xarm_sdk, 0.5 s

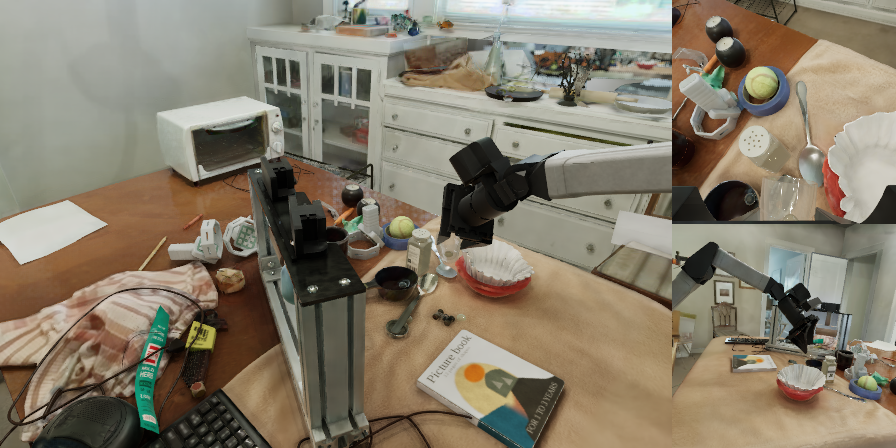R 582 -50 128, 61 -39 -68, -68 -70 -21, 44. Camera 229 575 576, 64 -58 -51, -67 -74 -1
arm.set_servo_cartesian([582.0, -50.3, 127.9, -162.7, -44.4, -56.8])
arm.set_gripper_position(505)

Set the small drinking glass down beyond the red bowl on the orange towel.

arm.set_servo_cartesian([580.0, -114.8, 152.2, -159.8, -45.2, -59.9])
arm.set_gripper_position(388)
